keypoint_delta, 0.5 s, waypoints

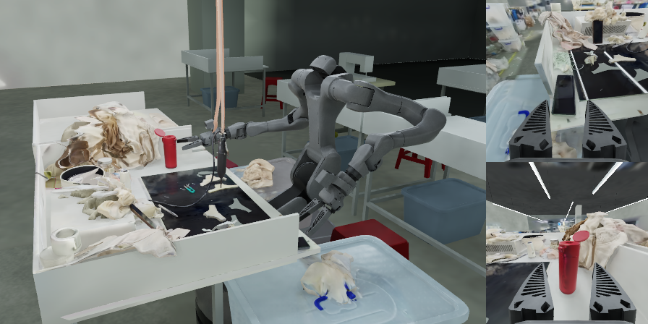R -329 693 2169, -93 14 -34, -34 0 94, 119. L 220 744 1366, -67 71 -20, -27 1 96, 94. Camera 803, 0 34 94, 100 0 0

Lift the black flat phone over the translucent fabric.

R500500500501500496499500504 L509504497497500502503501495
